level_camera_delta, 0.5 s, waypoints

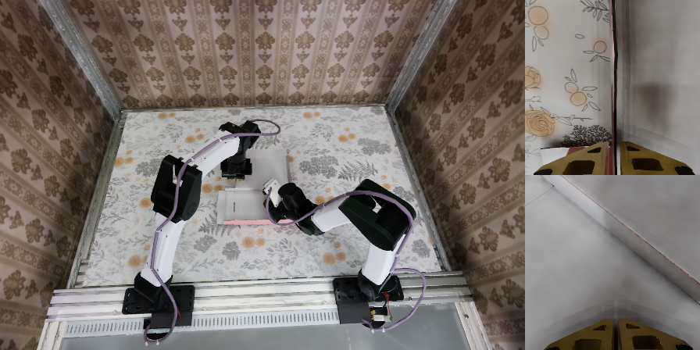R 31 919 449, -55 64 54, 70 0 71, 0. L -82 886 524, -8 100 4, 100 8 3, 1. Camera 935, 1 86 52, 100 -1 0

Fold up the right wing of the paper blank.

R513520488492500492500 L500503499499499500499
